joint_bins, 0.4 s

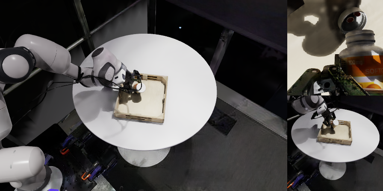R joints 50 42 -42 -118 -5 164 111, 665 35 64, 37 -40 -84, 93 13 35, 56. Camera 198 -454 1017, 40 38 -84, 69 -72 0

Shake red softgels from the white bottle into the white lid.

130 129 126 124 125 137 129 45
